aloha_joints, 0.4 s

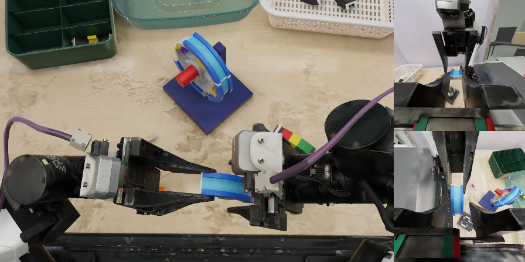R joints 52 56 72 -48 -29 -22, 110 -46 313, 6 88 -47, 100 -4 6, 62. L joints -49 53 30 46 43 -12, 109 -4 330, -7 -96 27, -100 5 -6, 30. Camera -2 -2 848, 33 1 -94, 1 -100 -1
[-0.855, 0.933, 0.519, 0.802, 0.749, -0.203, 0.35, 0.914, 0.983, 1.260, -0.839, -0.503, -0.378, 0.72]

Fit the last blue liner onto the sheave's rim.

[-0.853, 0.922, 0.523, 0.791, 0.750, -0.206, 0.19, 0.914, 0.983, 1.259, -0.835, -0.503, -0.377, 0.68]
